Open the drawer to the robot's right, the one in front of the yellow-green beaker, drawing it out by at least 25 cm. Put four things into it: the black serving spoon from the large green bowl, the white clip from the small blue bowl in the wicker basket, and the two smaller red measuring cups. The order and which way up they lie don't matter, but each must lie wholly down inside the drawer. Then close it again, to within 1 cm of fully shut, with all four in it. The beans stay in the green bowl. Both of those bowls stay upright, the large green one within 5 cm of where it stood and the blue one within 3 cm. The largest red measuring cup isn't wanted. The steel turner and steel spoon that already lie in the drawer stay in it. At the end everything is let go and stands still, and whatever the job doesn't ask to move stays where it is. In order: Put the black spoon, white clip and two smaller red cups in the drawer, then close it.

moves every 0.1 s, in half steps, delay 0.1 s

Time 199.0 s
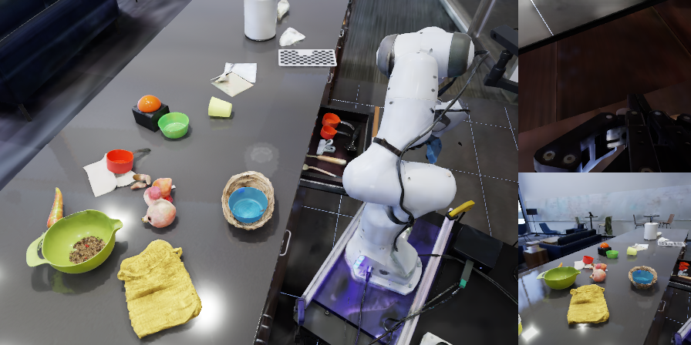C547 R633765512452587513446483417000e604617456

R501494503
R497494501
hold
hold
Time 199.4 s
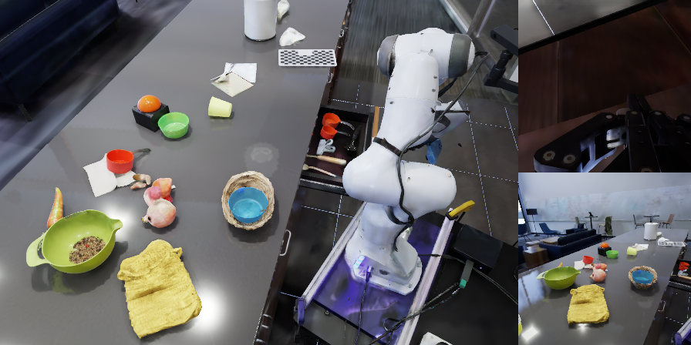C547 R634765512452586514446483417000e605617456

hold
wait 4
R481500506
R462500512
R440502519
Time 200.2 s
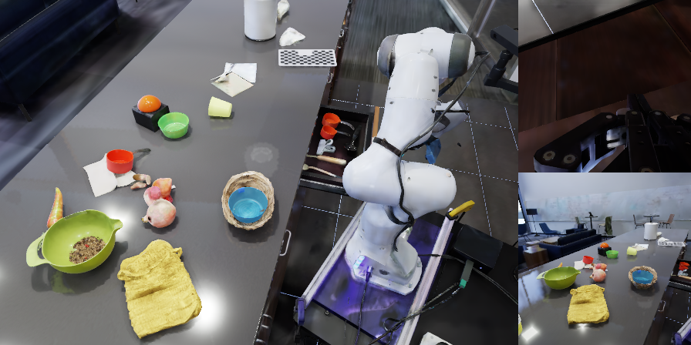C547 R630764513451586513447482417000e603616456

R436502519
R410498525
R396498529
R391498531
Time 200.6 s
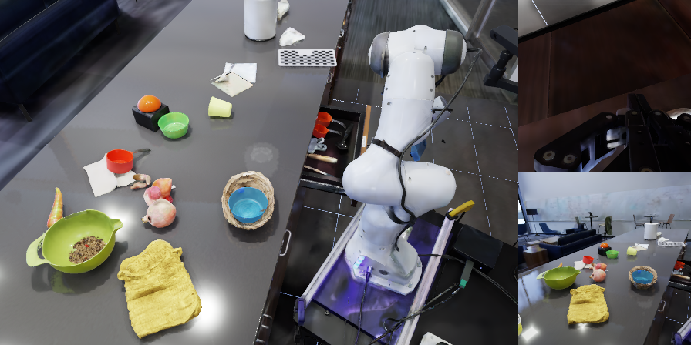C547 R615765517452587513447483417000e597615456

R391498531
R396498531
R398498529
R397498531
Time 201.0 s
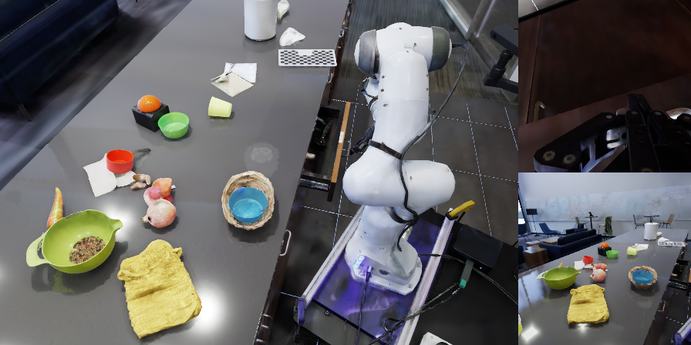C547 R593765523452587513447483417000e588614456

R395498532
R402498531
R409498529
R437500522
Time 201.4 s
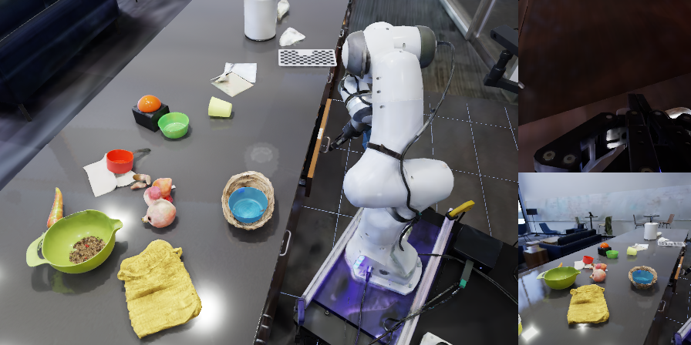C547 R573764528451586513447483417000e581614456

R458504517
R474504512
R474504512
R474504512
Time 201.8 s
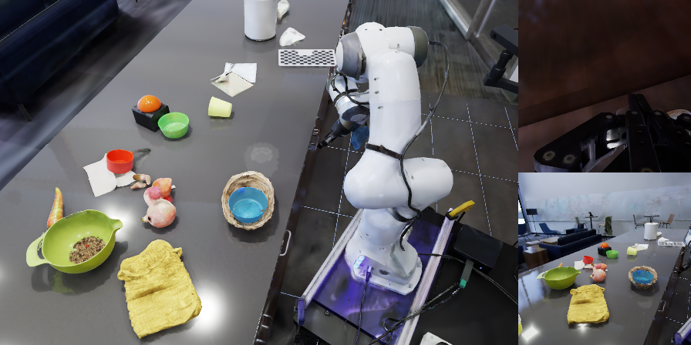C547 R565764530451586513447483417000e577614456

R475504510
R483502507
R492502506
R496500505
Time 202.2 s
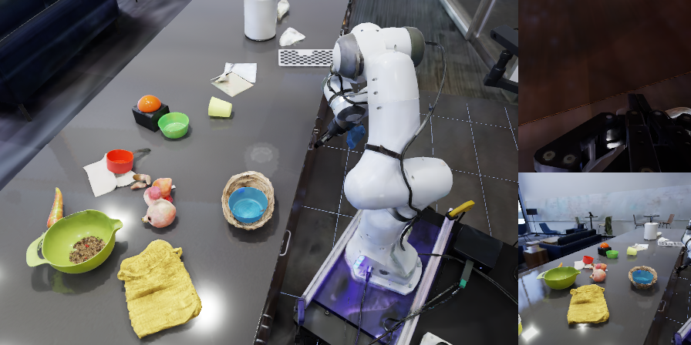C547 R563765531452587513447483417000e576615456

R496500505
R496500505
R496500505
R496500505
R497500503
R496500501
R518492496
